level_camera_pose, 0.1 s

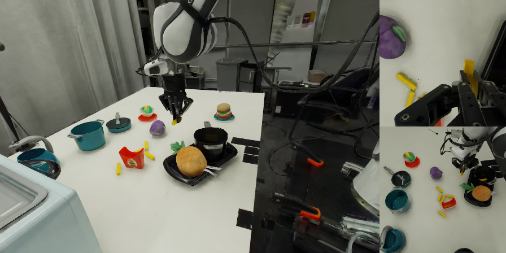R -62 284 602, -2 100 4, 84 4 -53, 11. Camera 407, -3 47 88, 100 6 0
R484571401498600504584504447011

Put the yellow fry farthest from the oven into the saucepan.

R494567394494600504584507447000
